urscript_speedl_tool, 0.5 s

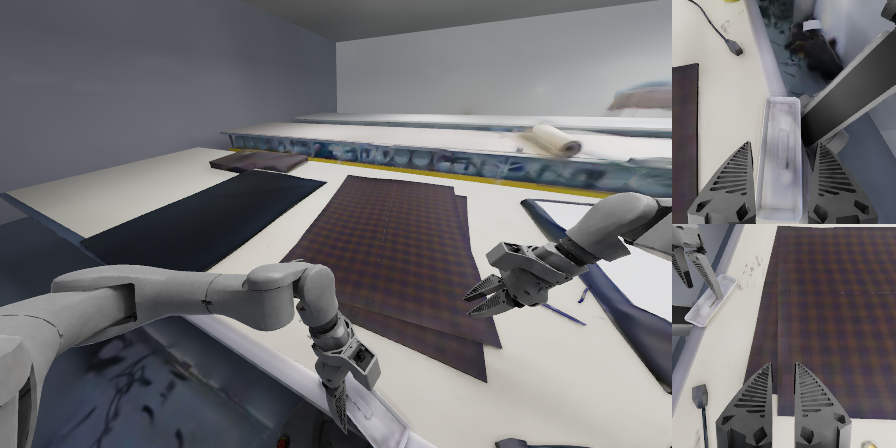R 367 492 298, -36 93 12, 32 0 95, 39. L 41 581 126, 29 92 -26, -66 -1 -75, 110. Base. Camera 633, -1 57 82, 100 2 0

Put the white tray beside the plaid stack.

speedl(in_tool([0.000, 0.000, 0.000, 0.00, 0.00, 0.00]), a=5) # right
rq_move(173) # right
speedl(in_tool([-0.015, -0.005, 0.041, 0.00, 0.00, 0.00]), a=5) # left
rq_move(21) # left
set_base([0.000, 0.000, 0.000])
